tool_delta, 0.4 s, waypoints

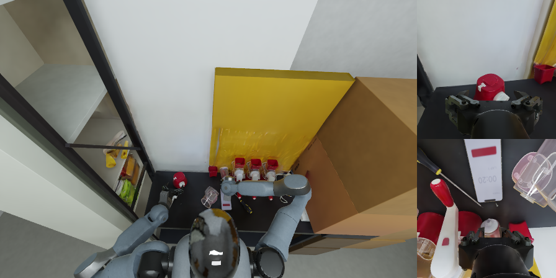R 161 1184 586, 6 83 55, -100 0 10, 34. L -197 1159 550, 15 49 86, 98 0 -17, 103. Camera 1275, 2 77 64, 100 -3 0

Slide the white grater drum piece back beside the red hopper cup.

R499497576500500502499 L500500500500500500499
